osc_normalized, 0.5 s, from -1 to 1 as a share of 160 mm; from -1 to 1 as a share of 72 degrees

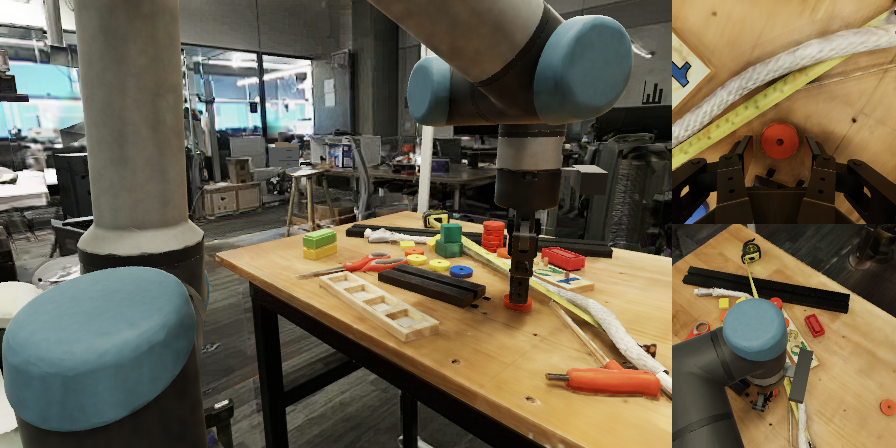R 473 -71 34, 0 0 -100, -90 -45 0, 45. Camera -40 -308 244, 62 75 -23, 77 -64 -3

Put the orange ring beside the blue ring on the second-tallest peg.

[-0.006, 0.000, -0.061, 0.000, 0.000, 0.000, -0.07]
